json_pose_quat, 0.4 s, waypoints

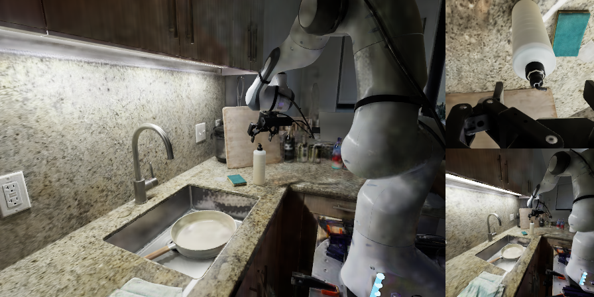R 425 -520 228, 26 -29 -92, 76 64 1, 87. Camera 125 546 476, 42 -87 -25, -90 -43 -2
{"arm": {"position": [0.425, -0.520, 0.228], "rotation": [0.184, 0.414, 0.888, -0.079], "gripper": 0.087}}

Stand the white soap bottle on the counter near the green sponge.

{"arm": {"position": [0.410, -0.504, 0.267], "rotation": [0.180, 0.422, 0.885, -0.083]}}
